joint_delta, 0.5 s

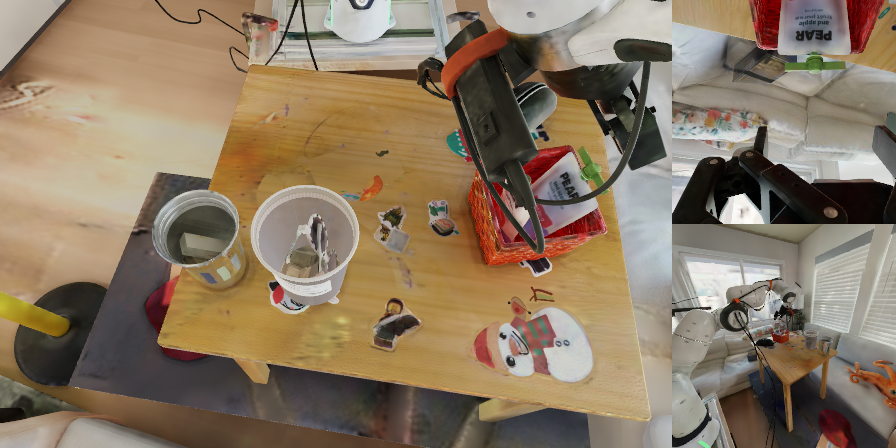R joints 8 37 -9 -50 45 85 -92, 706 218 219, -6 64 -77, -99 -12 -3, 85. Camera 989 -67 557, -46 0 -89, 1 100 -1

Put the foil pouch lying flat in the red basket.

R493517505533501477519499
